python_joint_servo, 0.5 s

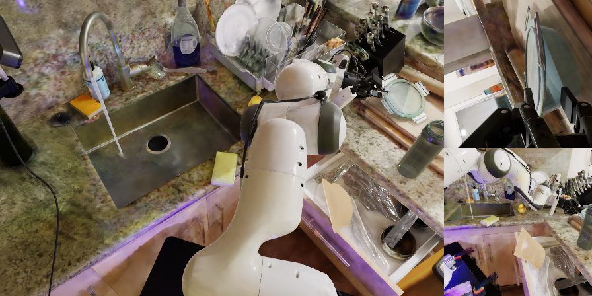R joints 7 66 -16 -60 -74 118 47, 819 -249 247, 25 -94 -23, 22 29 -93, 36. Camera -158 12 1023, 58 19 -79, 31 -95 0
arm.servo_j([0.122, 1.145, -0.287, -1.050, -1.284, 2.066, 0.812])
arm.gripper.move(0.036)

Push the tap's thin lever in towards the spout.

arm.servo_j([0.126, 1.137, -0.288, -1.062, -1.282, 2.056, 0.812])
